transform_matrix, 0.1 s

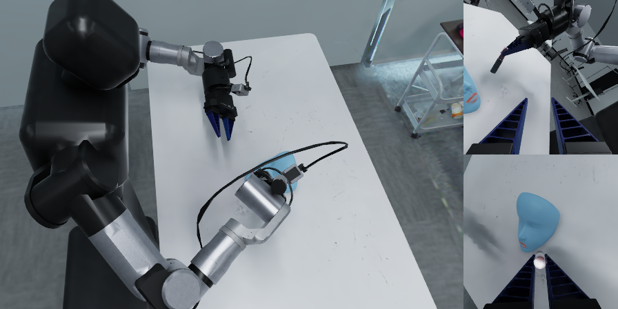R 438 -87 134, 30 58 -76, 46 -78 -42, 17. L 322 74 202, 2 -99 -15, -70 -12 71, 41. Camera 230 -629 1144, 9 55 -83, 99 -16 0
right matrix: 0.835 0.460 0.301 0.438 0.223 -0.784 0.579 -0.087 0.502 -0.417 -0.758 0.134; gripper: 0.017
left matrix: 0.718 -0.696 0.019 0.322 -0.094 -0.123 -0.988 0.074 0.690 0.707 -0.153 0.202; gripper: 0.041

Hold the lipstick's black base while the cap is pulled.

right matrix: 0.790 0.512 0.337 0.448 0.326 -0.817 0.476 -0.086 0.519 -0.266 -0.812 0.123; gripper: 0.000
left matrix: 0.718 -0.695 0.019 0.322 -0.094 -0.124 -0.988 0.074 0.689 0.708 -0.154 0.202; gripper: 0.042
